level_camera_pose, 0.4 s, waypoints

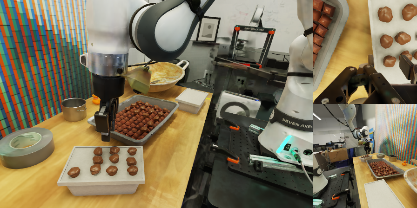R -103 291 402, -2 100 -3, -1 -3 -100, 42. Camera 414, 4 43 90, 100 -9 0
R474573350498600497499497400042

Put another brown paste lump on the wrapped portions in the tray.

R462576331500600500499500400041
